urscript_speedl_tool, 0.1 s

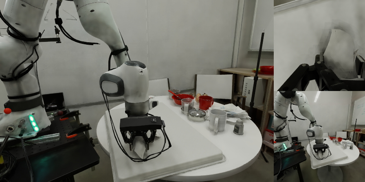R -11 402 549, 0 100 2, -100 0 0, 52. Camera 459, -2 28 96, 100 5 0

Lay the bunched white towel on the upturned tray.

speedl(in_tool([0.020, 0.004, 0.020, 0.00, 0.00, 0.00]), a=5)
rq_move(214)
